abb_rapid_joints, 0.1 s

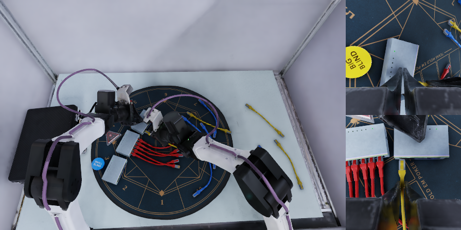R joints 42 128 84 7 -14 -10, 396 107 36, 40 71 -58, 87 -50 -1, 6. L joints -6 119 74 -4 31 -10, 467 170 45, 52 -56 -64, -27 -82 51, 0. Camera 63 48 837, 47 -2 -88, 0 -100 2
T_ROB_R: MoveAbsJ [42.5,128.0,83.6,7.2,-14.3,-10.0], vmax, fine, tool0;
T_ROB_R: g_MoveTo 5.8;
T_ROB_L: MoveAbsJ [-5.9,118.6,73.5,-4.2,30.5,-10.5], vmax, fine, tool0;
T_ROB_L: g_MoveTo 0.0;

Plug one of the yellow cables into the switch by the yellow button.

T_ROB_R: MoveAbsJ [42.6,128.9,84.1,7.1,-13.6,-9.6], vmax, fine, tool0;
T_ROB_R: g_MoveTo 0.0;
T_ROB_L: MoveAbsJ [-5.9,119.9,73.0,-8.3,28.8,-10.1], vmax, fine, tool0;
